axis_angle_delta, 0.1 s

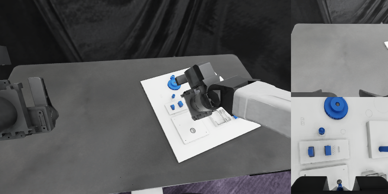R 348 -207 60, 40 -17 -90, 12 -96 24, 10. L 330 246 232, 73 -1 -68, -3 -100 -1, 74. Camera 157 40 536, 53 -13 -84, -17 -98 4

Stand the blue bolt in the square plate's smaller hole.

right position: 0.0 -0.3 -0.4; rotation: -0.06 -0.22 -0.97 1.4; gripper: 0.0
left position: 0.0 0.0 0.0; rotation: 0.04 1.00 0.08 0.1
